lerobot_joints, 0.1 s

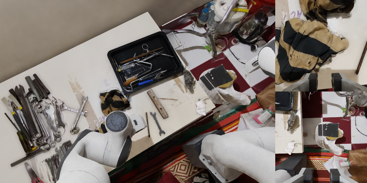R joints -22 -40 -27 -158 -20 119 15, 219 -573 297, -1 1 -100, -6 -100 0, 23. L joints -27 3 -20 -155 -3 156 7, 270 26 115, -6 0 -100, -10 -100 1, 19. Camera 170 18 1015, 26 -15 -95, -50 -87 0
{"right_j1.pos": -21.8, "right_j2.pos": -39.5, "right_j3.pos": -26.8, "right_j4.pos": -157.9, "right_j5.pos": -19.6, "right_j6.pos": 119.3, "right_j7.pos": 15.3, "right_grip.pos": 29, "left_j1.pos": -27.1, "left_j2.pos": 3.2, "left_j3.pos": -19.8, "left_j4.pos": -155.1, "left_j5.pos": -2.9, "left_j6.pos": 155.9, "left_j7.pos": 6.6, "left_grip.pos": 24}

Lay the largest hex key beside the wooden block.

{"right_j1.pos": -21.8, "right_j2.pos": -39.5, "right_j3.pos": -26.8, "right_j4.pos": -157.9, "right_j5.pos": -19.6, "right_j6.pos": 119.3, "right_j7.pos": 15.3, "right_grip.pos": 29, "left_j1.pos": -21.9, "left_j2.pos": -6.4, "left_j3.pos": -13.9, "left_j4.pos": -166.2, "left_j5.pos": -9.8, "left_j6.pos": 159.4, "left_j7.pos": 24.8, "left_grip.pos": 27}
